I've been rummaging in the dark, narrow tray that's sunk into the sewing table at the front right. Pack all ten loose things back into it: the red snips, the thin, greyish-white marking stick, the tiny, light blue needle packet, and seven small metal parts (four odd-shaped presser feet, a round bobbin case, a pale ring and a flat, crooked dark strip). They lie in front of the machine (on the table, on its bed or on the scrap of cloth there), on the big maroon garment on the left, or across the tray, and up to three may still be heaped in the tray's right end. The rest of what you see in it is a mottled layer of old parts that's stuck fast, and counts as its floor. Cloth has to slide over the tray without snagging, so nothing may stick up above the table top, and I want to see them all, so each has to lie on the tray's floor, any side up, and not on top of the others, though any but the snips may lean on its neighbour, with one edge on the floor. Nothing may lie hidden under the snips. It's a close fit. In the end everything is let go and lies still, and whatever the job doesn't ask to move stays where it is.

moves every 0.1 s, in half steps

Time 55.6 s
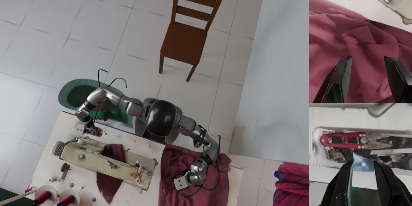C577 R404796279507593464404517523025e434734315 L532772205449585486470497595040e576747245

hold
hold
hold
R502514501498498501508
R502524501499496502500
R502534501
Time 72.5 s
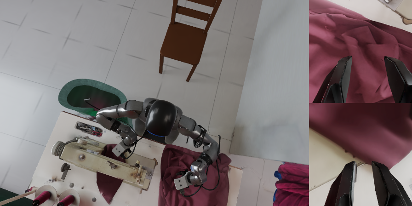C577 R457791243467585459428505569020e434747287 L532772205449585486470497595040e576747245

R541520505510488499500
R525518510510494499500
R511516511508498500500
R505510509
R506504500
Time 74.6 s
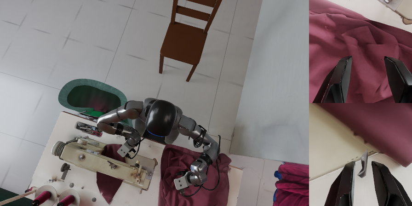C577 R461800243469587461424502565020e436747279 L532772205449585486470497595040e576747245

R499514502
R500512506
R500510508
R503508510
R501506510
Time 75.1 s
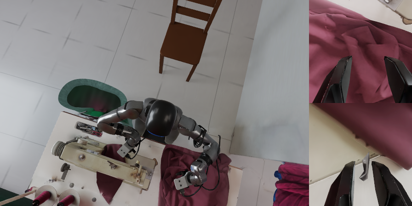C577 R461800243469586460424503565020e436747278 L532772205449585486470497595040e576747245

R501506510506498498480
R501504510506498498480
R502504508504498499493
R502504508504500499495
R502504508504500499495
R504504507504500499495
R504504507
R504504505
R504502505
R502502506
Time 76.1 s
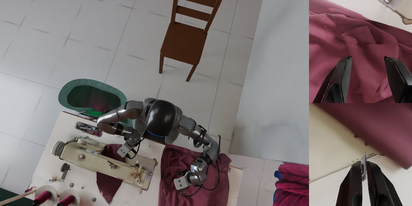C577 R461800243469586460423502564007e436747279 L532772205449585486470497595040e576747245

R500500500500500500495
R500500500
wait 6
R500480500
R498462501
R473454528498510499495
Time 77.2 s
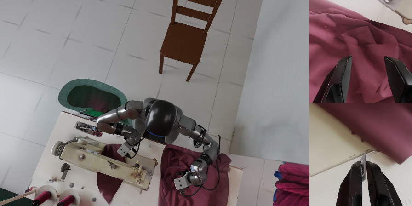C577 R460797245469587463424500565007e435745280 L532772205449585486470497595040e576747245

R446456552493522496495
R420470562492532494495
R413480547488534493495
R433488527490526494495
R460492511490516494495
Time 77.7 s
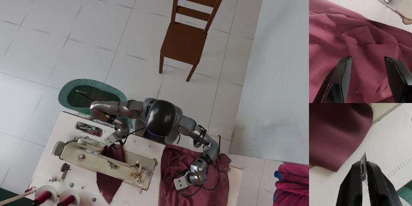C577 R444793258462587469440503580007e430732295 L532772205449585486470497595040e576747245

R475494501493510496495
R476494503496510499495
R472494504496510499495
R463492502494510502495
R453490503491514505495
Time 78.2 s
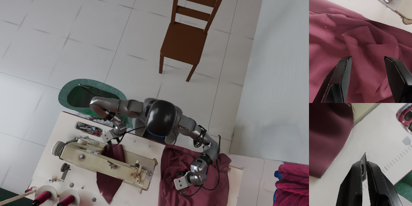C577 R439795262461588472448504585007e431732302 L532772205449585486470497595040e576747245

R460484490490508501495e528554594
R452480491490510501495e546586614
R415460484484516509495
R380448488483522519495
R371462513488528516495
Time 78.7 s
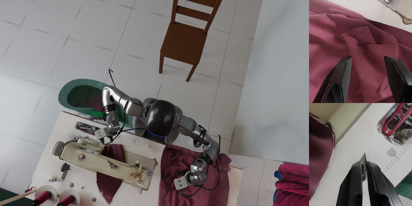C577 R430794264462588473460511591006e441747320 L532772205449585486470497595040e576747245

R366478539494534510495
R356486557496540507495
R356486559495544505495
R360498549492544502495
R365508536492544502495
